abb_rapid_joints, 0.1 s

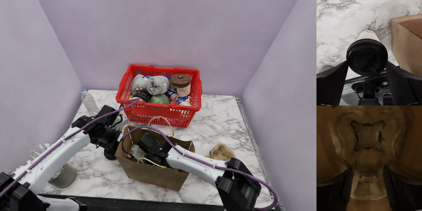R joints 55 102 74 -42 -4 -22, 212 2 70, 12 31 -94, 97 -22 5, 61. L joints -22 83 72 -60 0 0, 264 200 150, 29 -11 -95, -37 -93 0, 77. Camera -42 -24 833, 64 3 -76, 5 -100 1
T_ROB_R: MoveAbsJ [55.3,102.4,73.7,-41.6,-3.9,-21.8], vmax, fine, tool0;
T_ROB_R: g_MoveTo 60.8;
T_ROB_L: MoveAbsJ [-22.0,83.0,71.6,-60.2,0.0,-0.3], vmax, fine, tool0;
T_ROB_L: g_MoveTo 77.3;

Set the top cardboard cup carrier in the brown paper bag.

T_ROB_R: MoveAbsJ [55.5,104.4,71.6,-38.4,-3.5,-21.8], vmax, fine, tool0;
T_ROB_R: g_MoveTo 56.3;
T_ROB_L: g_MoveTo 74.5;
